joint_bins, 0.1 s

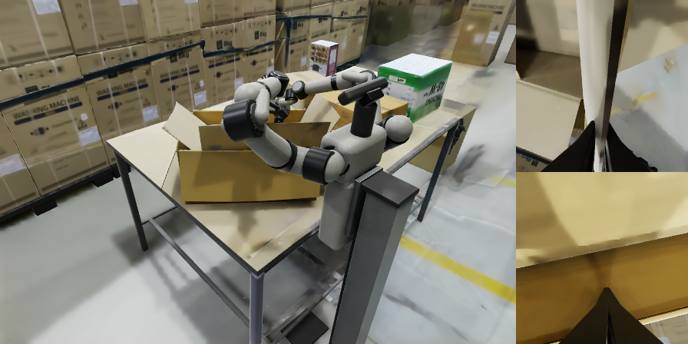R joints 46 155 63 -94 2 -3 -46, 629 -269 218, 57 -24 -78, 61 77 21, 0. L joints 4 129 83 -147 50 32 -80, 357 116 383, 33 18 -93, -82 55 -18, 7. Camera -473 777 910, 63 -53 -56, -65 -76 0

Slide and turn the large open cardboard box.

127 126 128 125 128 128 127 0 128 130 129 129 128 129 129 90
